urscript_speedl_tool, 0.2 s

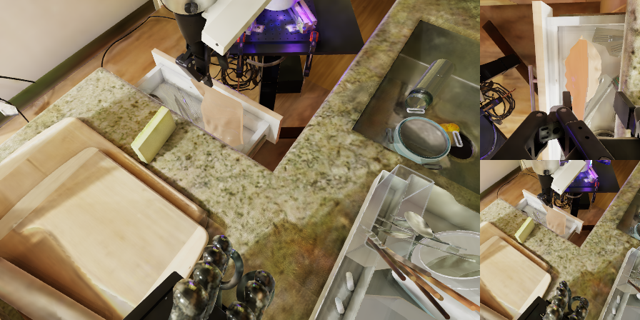R -54 408 414, 11 99 7, -59 12 -80, 50. Camera 537, -1 89 46, 100 1 0

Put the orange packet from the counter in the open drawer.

speedl(in_tool([0.005, 0.000, 0.002, -0.02, 0.02, -0.01]), a=5)
rq_move(111)
